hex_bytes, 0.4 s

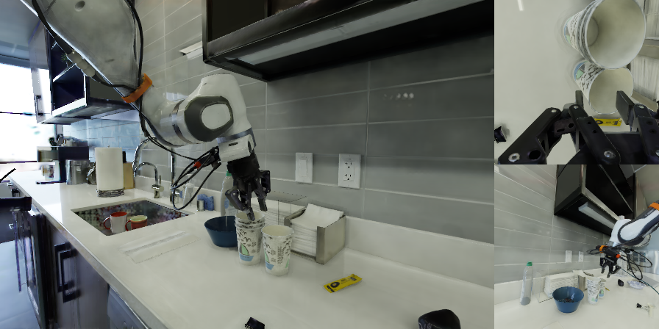R 26 176 620, 26 94 21, 70 -33 63, 40. Camera 348, 0 8 100, 100 0 0

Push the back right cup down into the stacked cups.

79080F80A8067F6825855
